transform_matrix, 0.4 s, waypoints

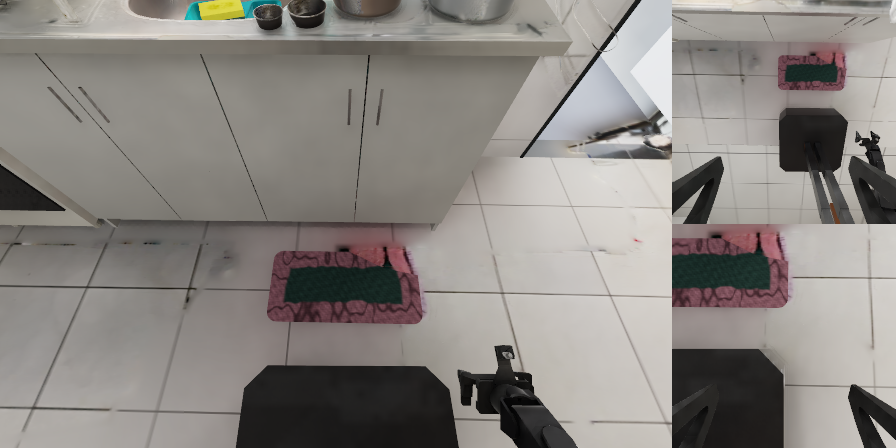R 265 -306 -421, 50 0 -86, 0 -100 0, 99. L 649 256 373, 10 0 -99, 0 -100 0, 99. Base. Camera 219 24 345, 50 1 -86, 1 -100 -1
right matrix: 0.864 -0.003 0.503 0.265 -0.003 -1.000 0.000 -0.306 0.503 -0.001 -0.864 -0.421; gripper: 0.099
left matrix: 0.995 0.004 0.101 0.649 0.004 -1.000 0.002 0.256 0.101 -0.001 -0.995 0.373; gripper: 0.099
base: 0.000 0.000 0.000

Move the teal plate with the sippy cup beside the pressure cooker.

right matrix: 0.864 -0.002 0.503 0.265 -0.002 -1.000 -0.001 -0.307 0.503 0.000 -0.864 -0.421; gripper: 0.098
base: 0.018 -0.005 0.000
